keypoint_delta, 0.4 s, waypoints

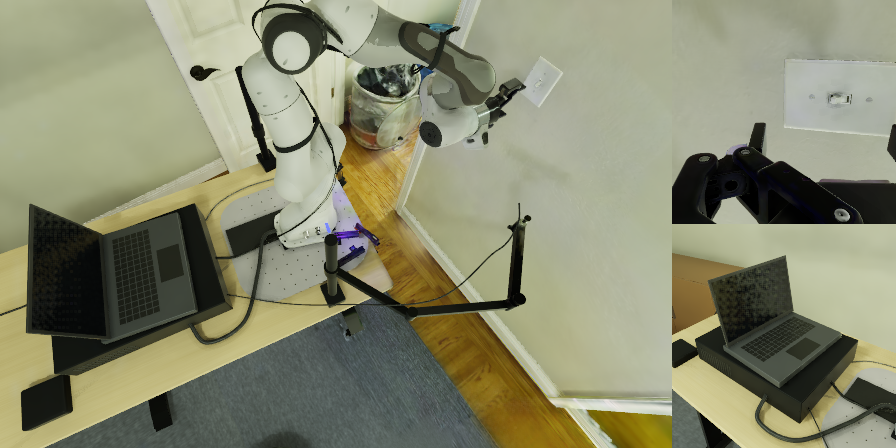R 506 725 749, 81 21 55, 17 -98 11, 84. Camera 1018, 0 90 44, 100 0 0

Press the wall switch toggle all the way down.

done
